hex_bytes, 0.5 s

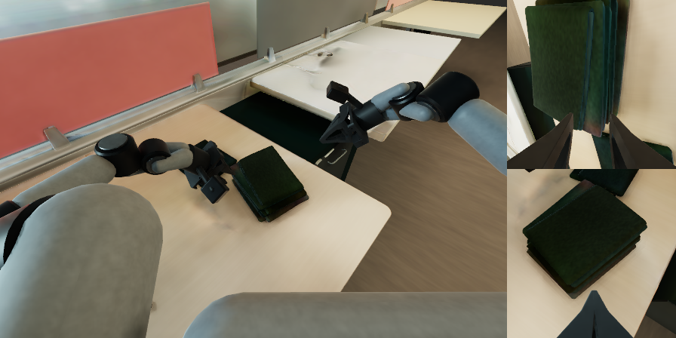R 171 350 459, -69 71 17, 23 -1 97, 0. L -76 420 403, 56 78 30, -69 63 -36, 29. Base. Camera 546, -2 70 71, 100 2 0

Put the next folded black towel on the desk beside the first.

800800800800800800FFF84F7DD81980E81880DAB3800800800
